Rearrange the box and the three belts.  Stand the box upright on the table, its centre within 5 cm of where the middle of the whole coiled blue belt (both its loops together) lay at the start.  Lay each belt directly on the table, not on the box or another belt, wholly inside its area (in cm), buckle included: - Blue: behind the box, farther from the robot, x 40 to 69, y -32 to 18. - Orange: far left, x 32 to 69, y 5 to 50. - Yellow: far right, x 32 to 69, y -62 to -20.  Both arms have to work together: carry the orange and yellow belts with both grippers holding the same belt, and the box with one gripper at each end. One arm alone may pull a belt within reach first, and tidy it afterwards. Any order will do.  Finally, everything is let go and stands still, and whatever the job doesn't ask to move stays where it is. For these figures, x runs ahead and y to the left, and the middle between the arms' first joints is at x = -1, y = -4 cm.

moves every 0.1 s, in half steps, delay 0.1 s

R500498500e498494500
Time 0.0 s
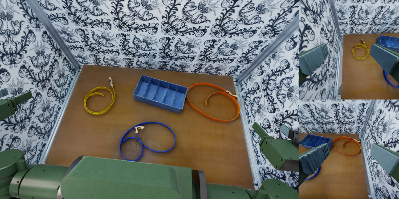C563 R604620285507559581600500491086e639582154 L382611313510563577599500487086e346567179

R504488504498502496500e488478501
R507482507495506494500e477454506
R509476511493506493500e467436511
R508472515493506489500e456420518
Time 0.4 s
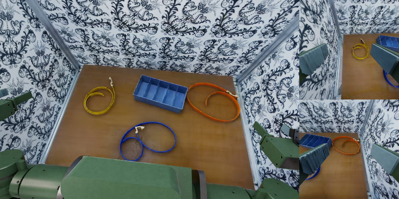C563 R605618286511561579599498488086e635573156 L382611313510563577599500487086e346567179

R502468524490508485500e445402534
R495466533486506483500e437384551
R486468544484504481500e429378569
R473474555482502480500e421374590
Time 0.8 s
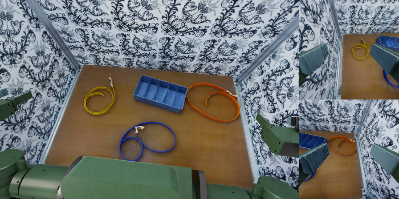C563 R604611292521566572598486485086e623553167 L382611313510563577599500487086e346567179

R458484566480498478500e415376613
R441500576478492476500e409384634
R422520584476488476500e403398654
R402544586474484478500e401416675
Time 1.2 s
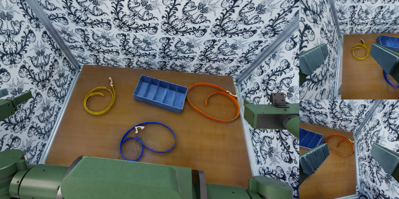C563 R592610308528572563595469493086e605530193 L382611313510563577599500487086e346567179

R382568586470478481500e398438689
R365594578468474485500e395462697
R351620561467472489500e395490699
R341640538465470491500e397516697
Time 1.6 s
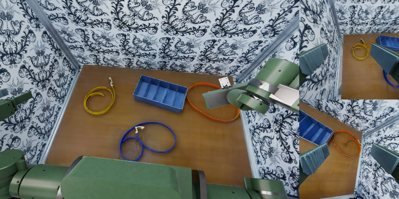C563 R565628324526582551590460517086e584522231 L382611313510563577599500487086e346567179

R332652511463470496500e398540687
R329658483464470500500e403560672
R331658457462470504500e407576654
R336650432463470508500e411586633
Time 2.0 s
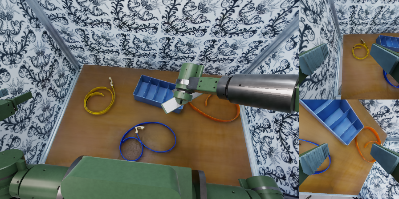C563 R530660322517593533584469545086e565531266 L382611313510563577599500487086e346567179

R347636413465474510500e419590613
R360618401467478509500e425592594
R375598398471480509500e435586573
R396576402475484511500e445576554
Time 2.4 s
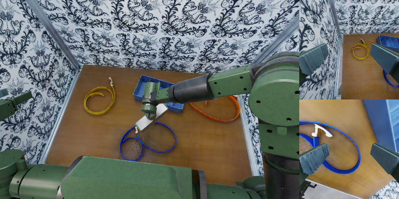C563 R500684303506599512576488564086e550548286 L382611313510563577599500487086e346567179

R415556414479488508500e458562538
R439538436484492506500e468548525
R464522459490494503500e481528514
R484508483e492510505
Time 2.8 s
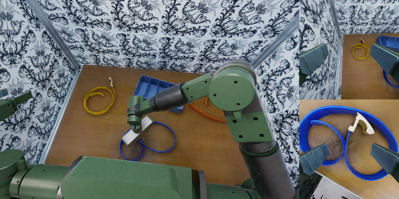C563 R487693289501600500572499569086e543558293 L382611313510563577599500487086e346567179

R494502497
hold
hold
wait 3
R500512500500500500464
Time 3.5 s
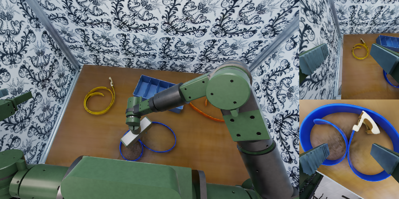C563 R487693289501600500572500569086e542560295 L382611313510563577599500487086e346567179

R498524500500500502464
R498528496500500502480
R498528496e508544535
R498518498e509538533
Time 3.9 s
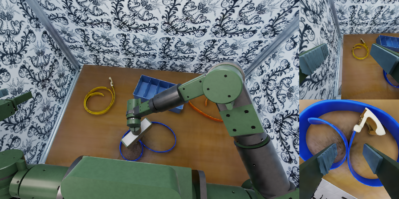C563 R487699289500600500572500569053e543565299 L382611313510563577599500487086e346567179

R498518498
R498526498
R498530496e503542526
R498528496e507546529
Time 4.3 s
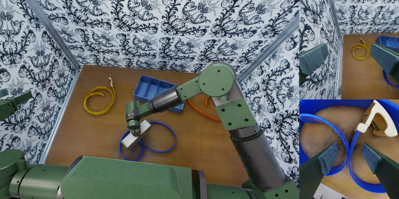C563 R487704289500600500572499569052e543571303 L382611313510563577599500487086e346567179

R498518496
R500506498500498500460
R500502500500498500460e505510508
R500500500500500500465e505510508
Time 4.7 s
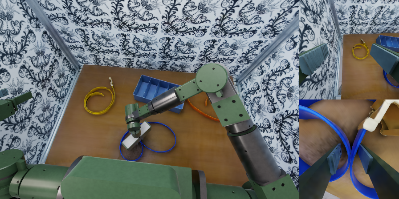C563 R486706289500600500571500570017e544576306 L382611313510563577599500487086e346567179

R500500500500502500483
R498500500500500500495
R498500500500500500495
R500500500500500500495
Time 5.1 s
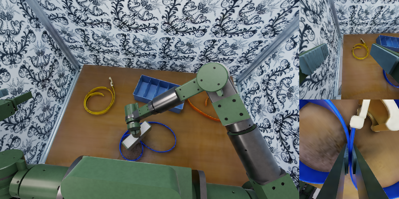C563 R486706289501600500572499570006e546576307 L382611313510563577599500487086e346567179

R535470490498486500495
R570440481496472500495
R583428482498468502495
R581428482498468502495e606464512
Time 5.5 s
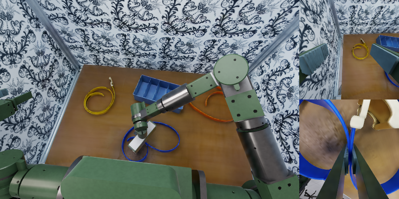C563 R498697284500600497559502581006e558571308 L382611313510563577599500487086e346567179

R581428482498468500495e609472509
R581428482498468502495
R582428480498468502495
R580428480498470500495
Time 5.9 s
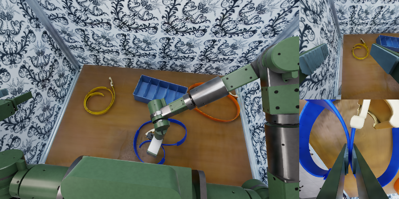C563 R515681279500600496536504593006e580564308 L382611313510563577599500487086e346567179

R580428480496470500495
R580428480496468502495
R582430480498468502495
R582430480498470502495
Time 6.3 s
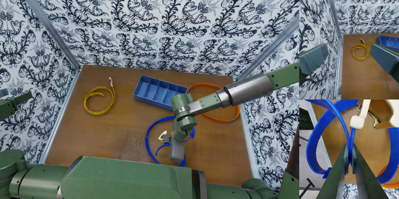C563 R533667275501600493512507599006e604559302 L382611313510563577599500487086e346567179

R580428480498470502495
R580428478498468502495
R580428478496468500495
R580430480496470500495
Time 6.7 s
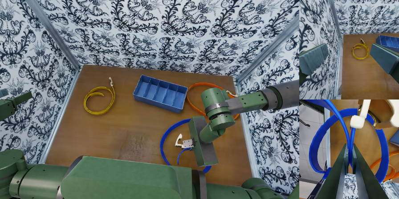C563 R550652270502600491486509599006e625559292 L382611313510563577599500487086e346567179

R545460489498484502495e562504456
R512488497e520496480
hold
hold
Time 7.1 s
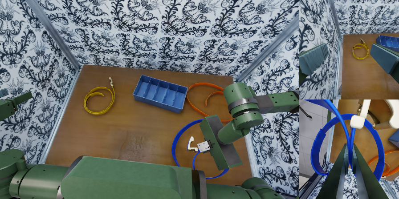C563 R556646268502600490479510597006e635560286 L382611313510563577599500487086e346567179

hold
hold
hold
R501510506e498500502
R500536518502506500495e495504509
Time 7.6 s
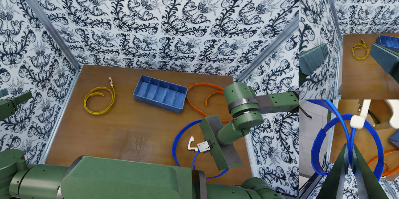C563 R556647269502600490479510597006e635560287 L382611313510563577599500487086e346567179

R501568532506510499495e490506517
R508596541508510499495e484510524
R518618542508508499495e481514528
R532630535506506497495e477516530
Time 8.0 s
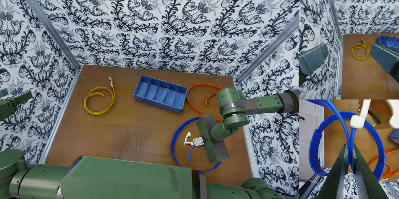C563 R557666277501600497486504599006e633562290 L382611313510563577599500487086e346567179

R546632522504502498495e475516533
R557626504504498498495e477516530
R559612488500494500495e475516531
R558592474496490500495e478514526
